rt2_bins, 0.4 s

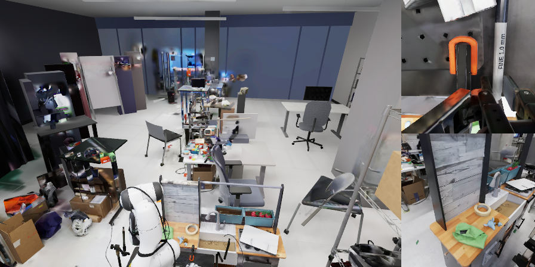R 306 181 335, -1 -11 -99, -1 99 -11, 22. Camera -661 -335 1710, 91 15 -40, 16 -99 0

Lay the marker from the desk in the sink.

0 129 128 128 128 129 127 255
